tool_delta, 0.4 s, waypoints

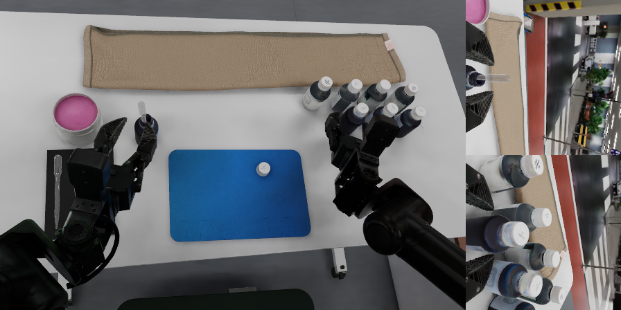R 431 811 447, 27 46 85, 95 0 -30, 60. L -49 703 337, 21 29 93, 98 -10 -18, 36. Camera 855, 17 91 38, 98 -18 0

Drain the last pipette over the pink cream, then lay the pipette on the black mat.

R502500495500500500501 L499500508501500501499
